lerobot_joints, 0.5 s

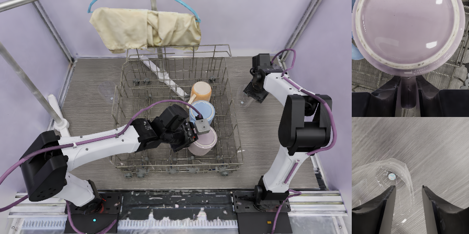R joints -1 108 78 -32 19 37, 431 -345 81, 43 -32 -85, -66 -75 -5, 36. L joints -58 89 58 -16 10 14, 197 -42 124, 22 -66 -72, -96 -26 -5, 15. Camera -111 -6 856, 50 1 -87, -1 -100 -1
{"right_j1.pos": -0.9, "right_j2.pos": 108.4, "right_j3.pos": 77.7, "right_j4.pos": -32.4, "right_j5.pos": 19.0, "right_j6.pos": 36.8, "right_grip.pos": 41, "left_j1.pos": -58.3, "left_j2.pos": 89.3, "left_j3.pos": 58.4, "left_j4.pos": -15.7, "left_j5.pos": 10.0, "left_j6.pos": 14.4, "left_grip.pos": 17}

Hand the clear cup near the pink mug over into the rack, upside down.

{"right_j1.pos": -0.9, "right_j2.pos": 108.4, "right_j3.pos": 77.7, "right_j4.pos": -32.2, "right_j5.pos": 18.9, "right_j6.pos": 36.8, "right_grip.pos": 40, "left_j1.pos": -58.6, "left_j2.pos": 90.1, "left_j3.pos": 57.9, "left_j4.pos": -15.2, "left_j5.pos": 9.3, "left_j6.pos": 15.2, "left_grip.pos": 0}
